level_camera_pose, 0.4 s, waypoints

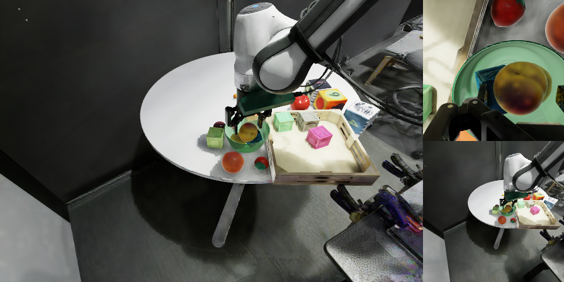R 81 460 497, 0 100 0, -97 0 -26, 81. Camera 556, -6 71 70, 100 8 0
R520615374500600500403500474081

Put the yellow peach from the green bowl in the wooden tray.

R521618374500600500403500475080
